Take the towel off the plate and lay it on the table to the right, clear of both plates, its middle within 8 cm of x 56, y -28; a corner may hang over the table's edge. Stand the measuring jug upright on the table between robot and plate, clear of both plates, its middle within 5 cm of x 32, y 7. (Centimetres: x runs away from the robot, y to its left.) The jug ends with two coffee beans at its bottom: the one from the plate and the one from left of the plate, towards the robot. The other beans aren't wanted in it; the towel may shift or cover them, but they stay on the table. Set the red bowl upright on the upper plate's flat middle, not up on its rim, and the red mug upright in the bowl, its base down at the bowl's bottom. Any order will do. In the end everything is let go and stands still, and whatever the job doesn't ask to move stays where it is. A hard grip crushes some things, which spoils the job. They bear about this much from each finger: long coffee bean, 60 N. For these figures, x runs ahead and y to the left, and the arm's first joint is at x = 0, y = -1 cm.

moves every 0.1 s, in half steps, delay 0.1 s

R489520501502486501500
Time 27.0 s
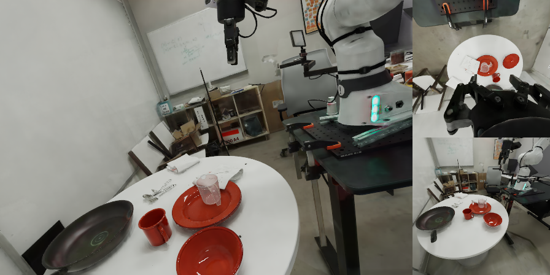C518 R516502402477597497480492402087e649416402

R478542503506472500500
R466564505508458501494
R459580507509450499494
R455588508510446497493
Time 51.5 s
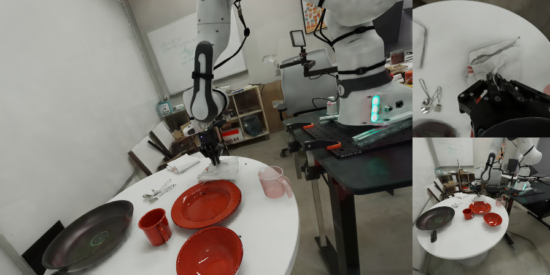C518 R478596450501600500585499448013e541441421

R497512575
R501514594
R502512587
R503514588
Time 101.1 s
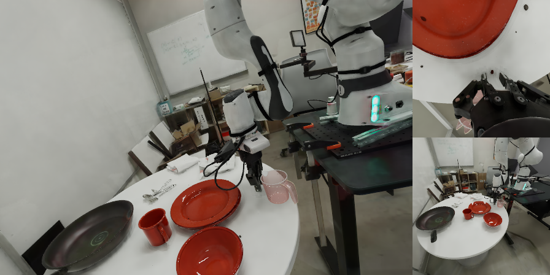C518 R513608404502600500543499590040e540441411

R490496505
R495498502
hold
hold
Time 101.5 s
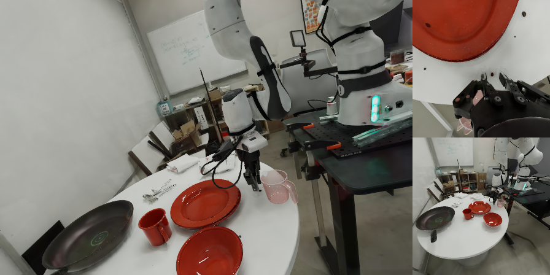C518 R512607405500600500543500590040e540441411

hold
R502506501500498500482
R504512501500496500482
R504514501500496500485
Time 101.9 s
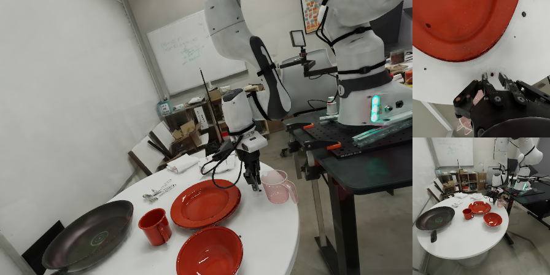C518 R512607405500600500543500590037e540441412

R504516501500494500495
R501516498502492501500
R499514497502494501500
R497512497
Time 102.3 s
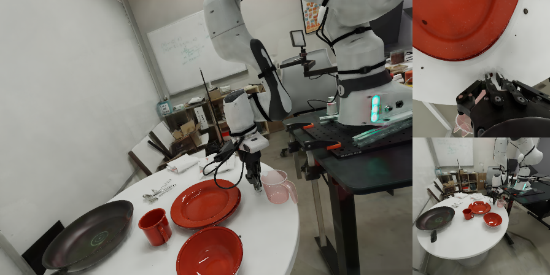C518 R513609405500600499542501591021e539443411

R497510497
R496510499
R498508499
R498508499
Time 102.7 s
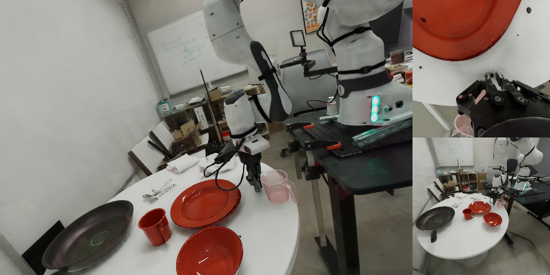C518 R512610405500600499541501591021e538444410

R498508499
R496508499
R496508499
R497508497
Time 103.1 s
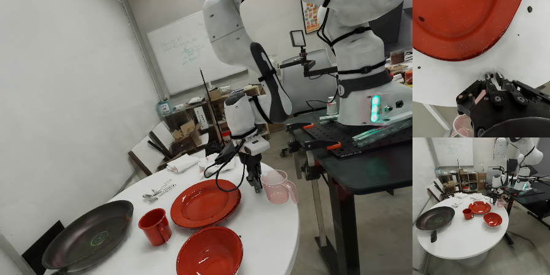C518 R513611405500600499541501591021e538445410

R497508497
R499508497
R499508497
R499508497
R499508497
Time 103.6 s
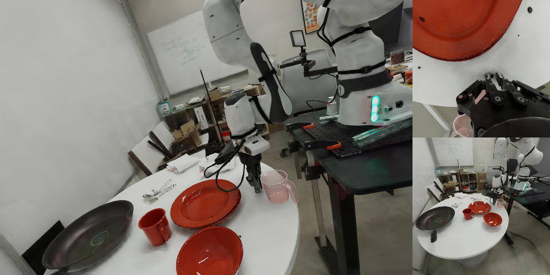C518 R512611405499600499540501591021e537445409

R499508497
R499508497
R499508497
R499508497
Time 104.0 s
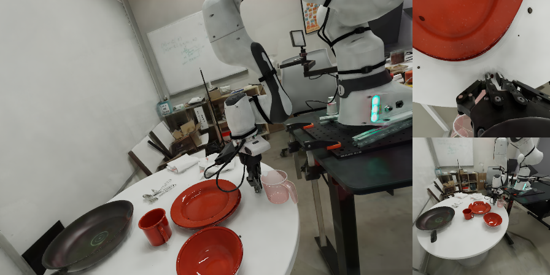C518 R512611405499600500540500592021e537445408

R499508497
R499508497
R499508497
R499508497
R499506497
R499504497
R499504497501500498494
R499504497501500498494
R499504497501500498491
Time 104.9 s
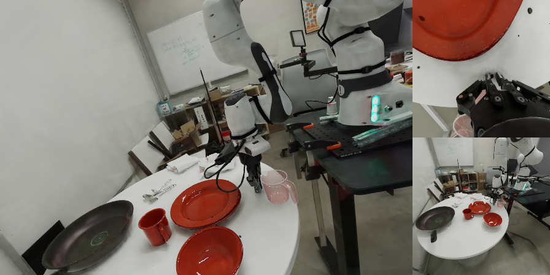C518 R512611405499600500540500592018e537445408

R503500499
R503500499501500498492
R503500497
R503500497501500498493
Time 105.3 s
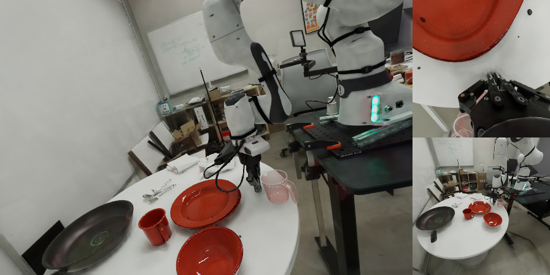C518 R512611405499600500540500592009e537445408

R505500498
R505500498499500497493
R505500498499500497493
R505500498499500497493
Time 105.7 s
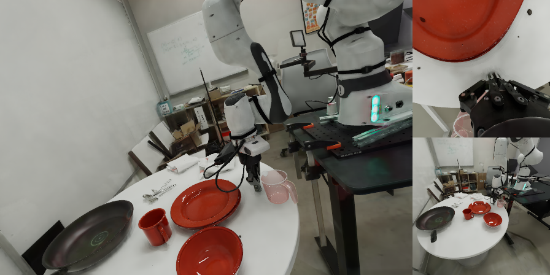C518 R512611405499600500540500592007e537445408

R504500499
R504500499
R504500499
R504500499
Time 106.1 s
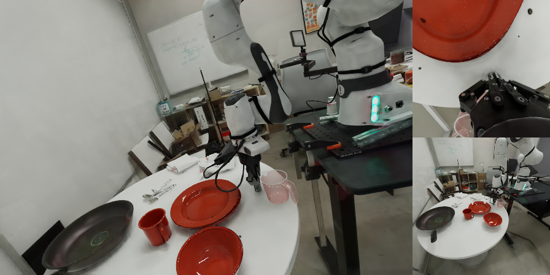C518 R512611405499600499540501591007e537445409

R504500499
R504500499
R502482501
R499464502
R495432507
R491400514
R493404521
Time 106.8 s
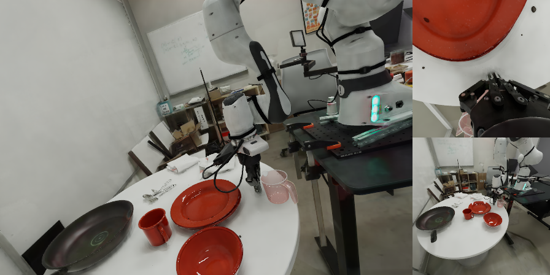C518 R511609403500600498541502591007e539443413

R503422527
R517446525506496500493
R523466514505496498493
R522476510505496498493
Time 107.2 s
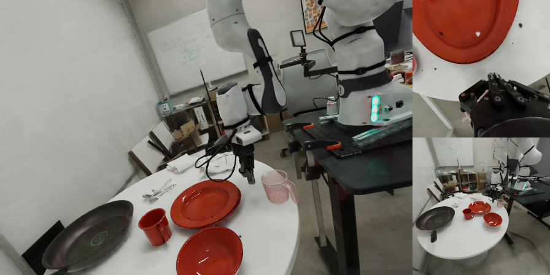C518 R508601405499600498542502591006e545436419

R518478510505496498493
R511478510
R506482508
R502488505
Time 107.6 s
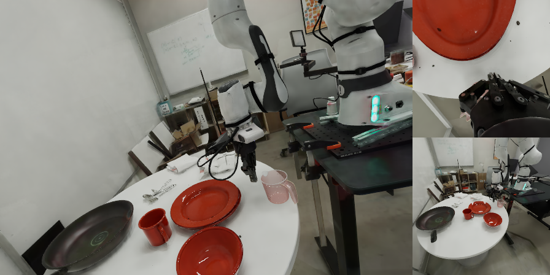C518 R510599405500600500540500591006e546434419

R501494503
hold
R498504499
R498506499
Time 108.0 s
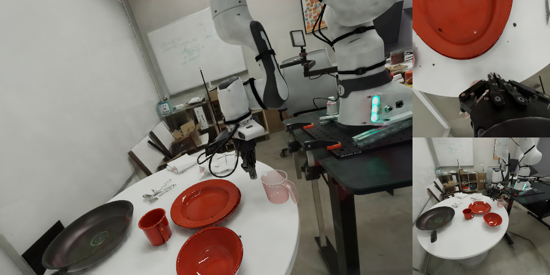C518 R511597406500600501540500592006e548432418

R498506499
R498506499
R498506499
R498506499
R498506499
R498506499
R498506499
R496504499
R494504498
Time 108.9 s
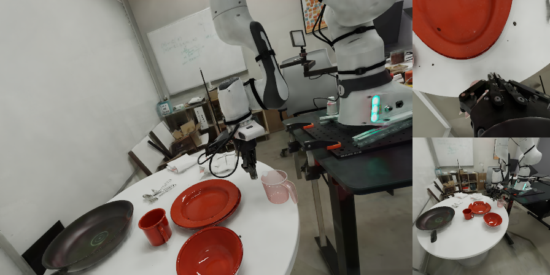C518 R511598406500600500540500592006e548432419

R494502498
R496500499
hold
hold
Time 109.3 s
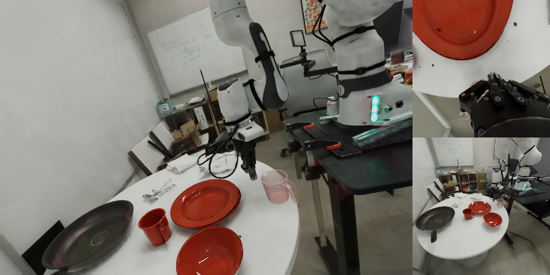C518 R511598406500600500540500592006e547433419

hold
R501474498500512500493
R501448498500524500493
R505422498500536500493
R515398501503544499493
R533400490504550499493
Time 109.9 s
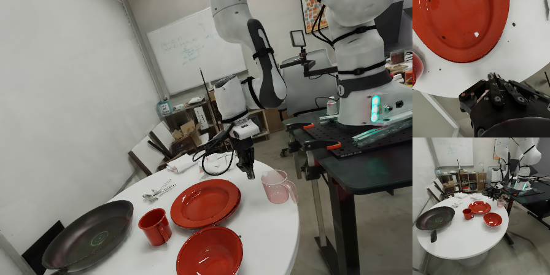C518 R508594404500600498550502586006e551430421

R550410479505552498493
R568436458507554498493
R579456443506554496493
R565472453505540498493
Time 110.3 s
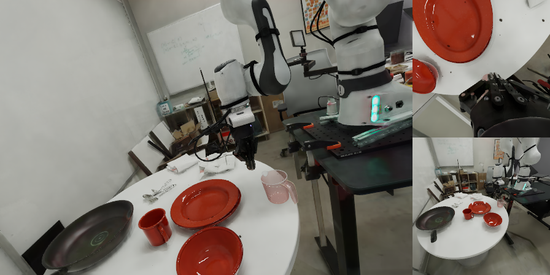C518 R512584399499600497570502572006e559422419

R561486451504542499493
R554494453506546502493
R545520461504538501493
R535538468503524503493
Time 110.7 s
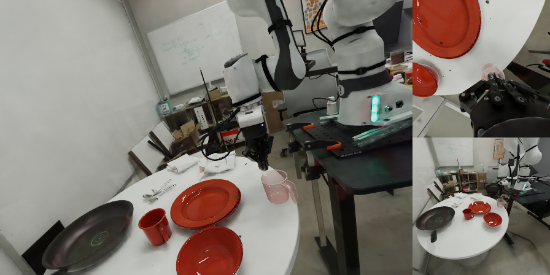C518 R521584392501600499583499556006e561420411

R522538480501512503493
R511546491499508502493
R503546497
R495544502
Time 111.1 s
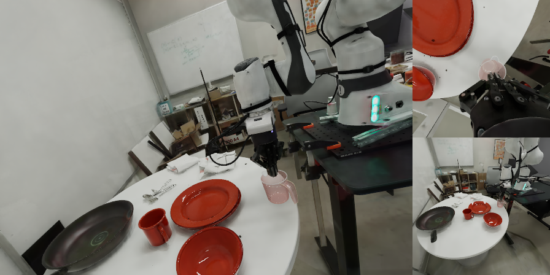C518 R525589388501600500586499550006e557423402

R496536501
R494530498
R495526496
R494522498
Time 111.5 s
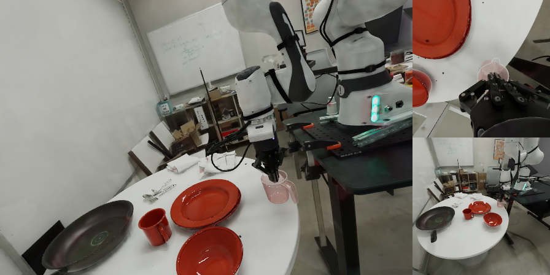C518 R525594388501600500587499550006e552427398

R496520499
R496520499
R496520499
R497514497
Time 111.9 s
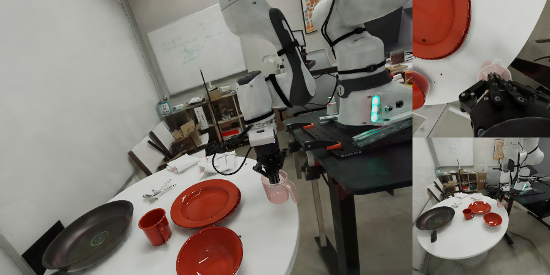C518 R525597389501600500587499550006e549430396

R497510497501502503514
R494504498501502503508
R494500498501502503508
R494498498
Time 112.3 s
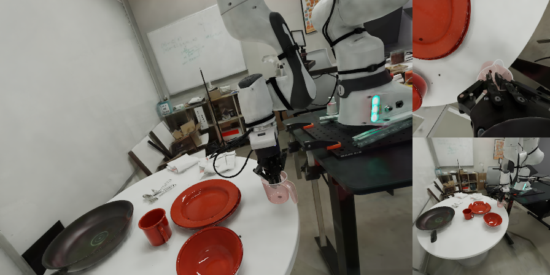C518 R525599388501600500586499550014e548432394

R496498499
hold
hold
hold
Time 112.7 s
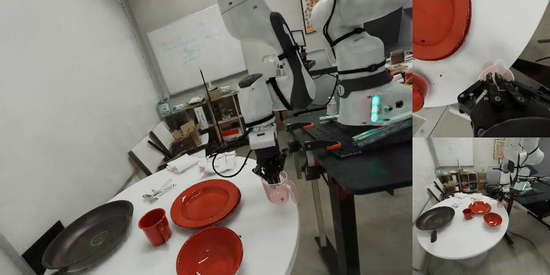C518 R524599388500600501587500549014e548432393

hold
hold
hold
hold
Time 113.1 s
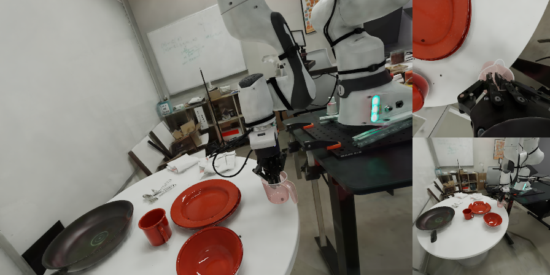C518 R524599388500600501587500549014e548432393

hold
R500474500
R500450500
R500408500
R502370505
R493368489501508503506
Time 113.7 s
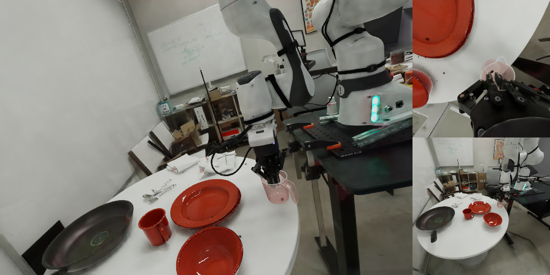C518 R523595386500600499587501549014e551429397

R484380480504514508506
R490414480506514508500
R492452457506518506507
R487478440504524508507
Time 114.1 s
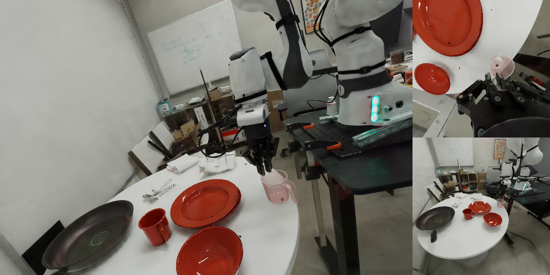C518 R518581382495600497589506544020e562418405

R477492431504526508505
R464496422502528511507
R452500418502528513507
R450506419501528515507
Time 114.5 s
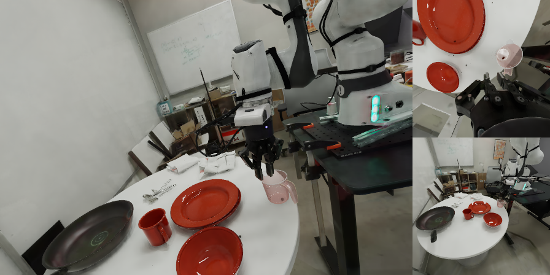C518 R515578371489599499594511531031e565418396

R448510418499528515507
R446512418499528515507e493530415
R445512420500528513505
R443512419499528515507
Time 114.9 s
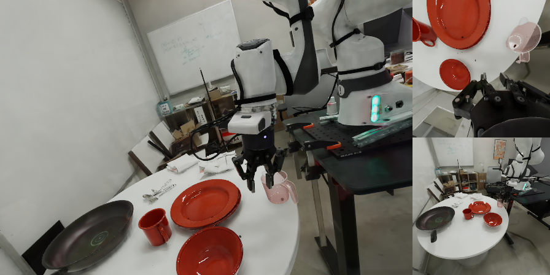C518 R508578358482598500597518517042e565420384

R443512421501528515507
R445512422501528515506
R443518421501532515508
R443524427501534515508
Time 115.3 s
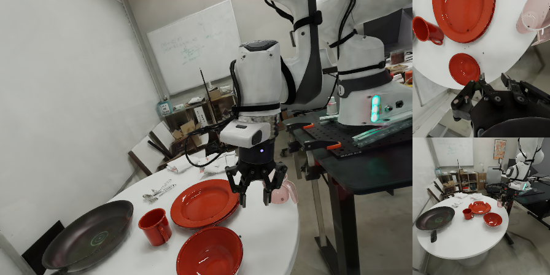C518 R501579345474597501597526504049e566424373

R445528439501532515508
R452538460504528514500
R459542477505524510500
R465542490504520508500
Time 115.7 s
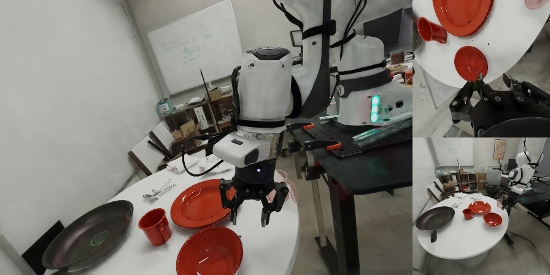C518 R495581336468595503594532492057e568430362

R469538498502518507500
R474532502502514507500
R479526499501512504500
R482524496501512504500
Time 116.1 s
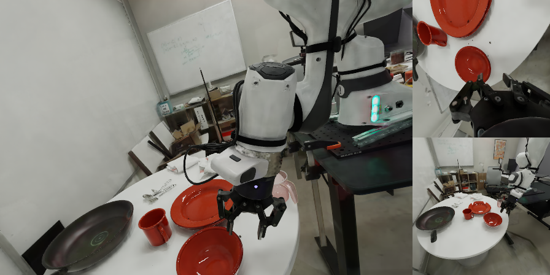C518 R491587335465593507592536484057e568436355

R485522495501512504500
R484520497501510504500
R486518497501508504500
R490512499499506502500
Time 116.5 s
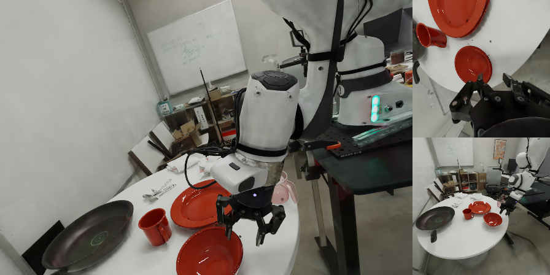C518 R489589334464593508591537481057e568439352

R493508502
R495504502
R495502502
R495502502
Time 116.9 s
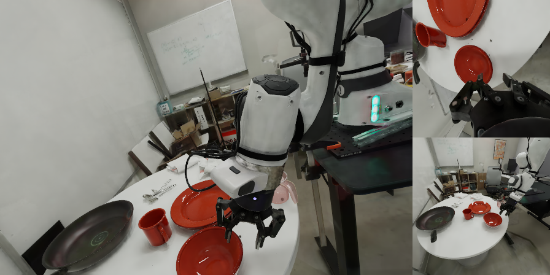C518 R489590333463592508590538480057e568441350

R497502503
R499502504
hold
hold
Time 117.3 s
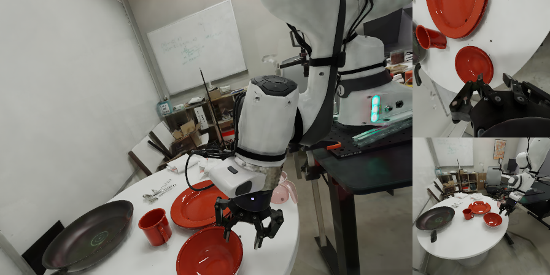C518 R488590334463592509590538478057e568441350

hold
hold
hold
hold
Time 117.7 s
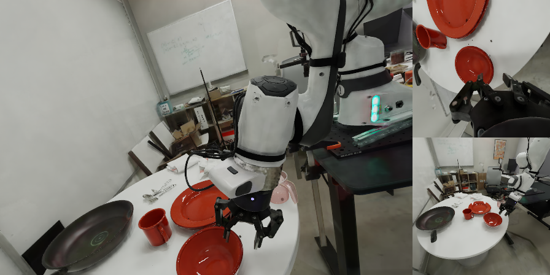C518 R488590334463592509590538478057e568441350

R490520499
R478540497
R473554499
R470564502
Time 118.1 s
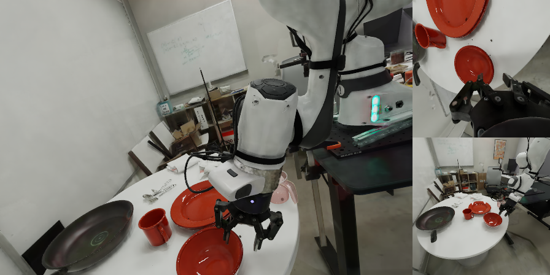C518 R487592334463592509590538479057e567443349

R473556503
R481546500
R488530498
R491520497
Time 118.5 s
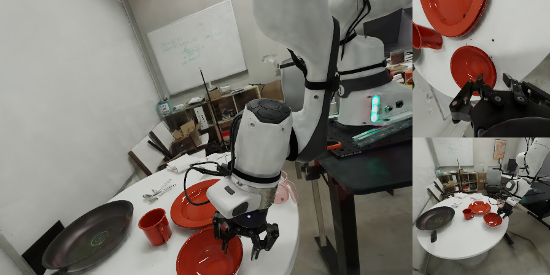C518 R484600335463592510590538479057e564449348

R493512495
R495508496
R495506496496502501460
R497504497496502501460
